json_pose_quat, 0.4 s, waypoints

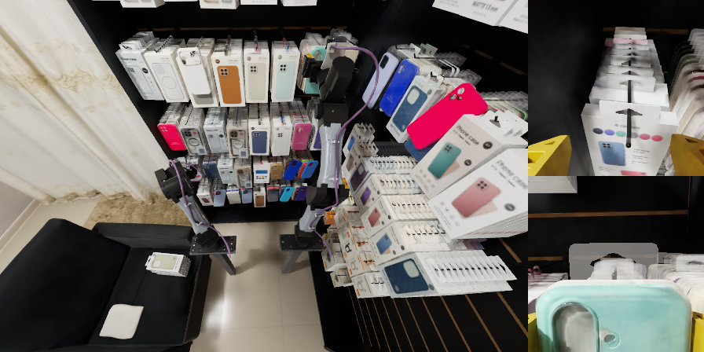R 420 -232 954, 96 0 29, 1 -100 0, 80. L 427 407 388, 95 13 -29, 14 -99 1, 60. Camera -256 -7 1181, 61 -3 -80, -4 -100 2
{"right": {"position": [0.420, -0.232, 0.954], "rotation": [0.003, -0.596, 0.000, -0.803], "gripper": 0.080}, "left": {"position": [0.427, 0.407, 0.388], "rotation": [0.038, -0.800, -0.059, -0.597], "gripper": 0.060}}

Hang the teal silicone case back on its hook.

{"right": {"position": [0.428, -0.232, 0.948], "rotation": [0.005, -0.600, 0.002, -0.800], "gripper": 0.069}, "left": {"position": [0.428, 0.407, 0.388], "rotation": [0.038, -0.799, -0.058, -0.597], "gripper": 0.061}}
